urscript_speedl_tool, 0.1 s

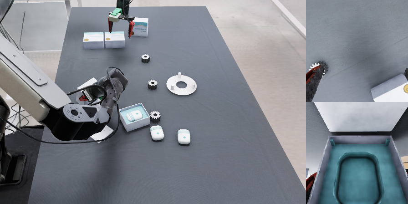R -230 754 800, -55 70 45, -63 0 -78, 83. L -128 669 1123, -13 94 -31, -92 0 40, 99. Camera 820, 3 71 71, 100 -4 0

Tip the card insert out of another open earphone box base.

speedl(in_tool([-0.005, -0.005, -0.007, 0.01, 0.02, -0.02]), a=5) # right
rq_move(61) # right
speedl(in_tool([0.000, 0.000, 0.000, 0.00, 0.00, 0.00]), a=5) # left
rq_move(0) # left
